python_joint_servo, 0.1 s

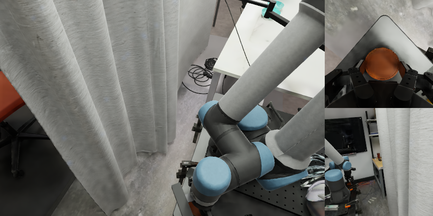R joints -136 -102 162 -147 -90 2, 47 234 23, -4 -4 -100, 67 -74 0, 63. Camera 96 429 734, 24 -58 -78, -92 -38 0
arm.servo_j([-2.366, -1.776, 2.821, -2.561, -1.571, 0.042])
arm.gripper.move(0.063)

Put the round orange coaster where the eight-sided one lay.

arm.servo_j([-2.366, -1.744, 2.828, -2.600, -1.570, 0.042])
arm.gripper.move(0.055)
